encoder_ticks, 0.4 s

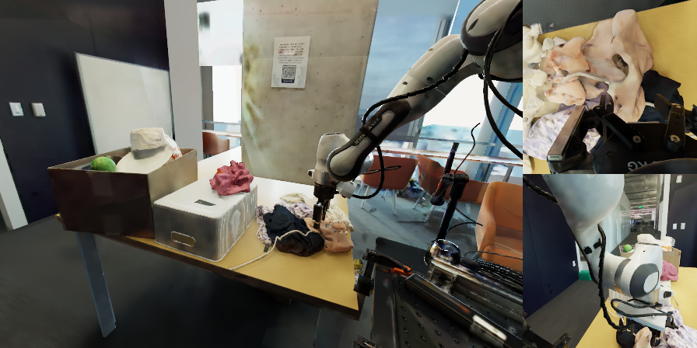R joints -51 50 21 -104 -30 149 -13, 537 -305 83, -1 3 -100, -3 100 3, 78. Camera 379 427 503, 48 -82 -31, -85 -52 5
1468,2622,2281,861,1710,3745,1901,78

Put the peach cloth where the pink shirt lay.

1482,2631,2265,865,1697,3768,1921,34
